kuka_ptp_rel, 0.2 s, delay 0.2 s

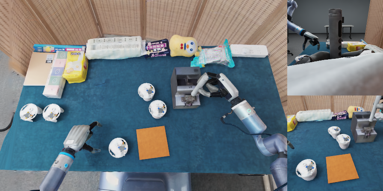R joints 24 -103 79 -52 -12 -39 -52, 494 -171 234, -9 100 3, 100 9 -1, 19, tips 1 98 119, -11 117 144, -13 82 82, -29 80 72, -47 77 73. L joints -10 -77 -5 -117 66 65 29, 275 233 88, 8 -63 -77, 99 12 1, 94, tips -1 66 146, 10 153 154, 20 77 85, 31 83 75, 48 83 70. Camera 215 17 829, 35 5 -94, 9 -100 -1

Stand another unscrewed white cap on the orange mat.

R: GRIP(0.0)
L: PTP_REL {A1 0.43, A2 -4.10, A3 1.14, A4 -1.58, A5 -0.26, A6 2.41, A7 5.54}
L: GRIP(99.9)
L: SET_thumb({thumb_x 0.0, thumb_y -0.9, thumb_z 0.3})
